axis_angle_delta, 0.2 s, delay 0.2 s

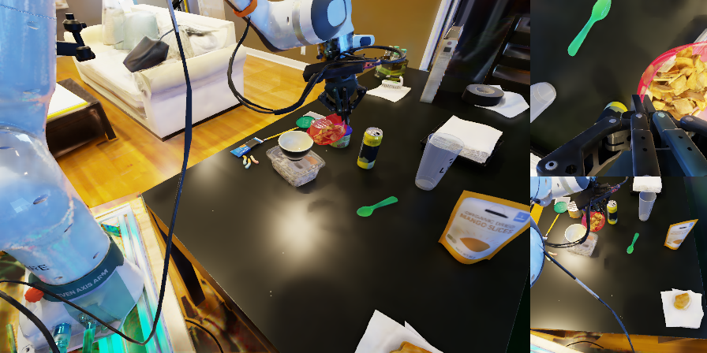R 685 52 243, 14 -25 -96, -54 80 -28, 3. Camera 158 -401 612, 38 65 -65, 85 -52 -3

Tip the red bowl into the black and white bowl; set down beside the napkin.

position: -2.0 3.4 1.6; rotation: -0.77 -0.63 0.03 23.2; gripper: 0.0
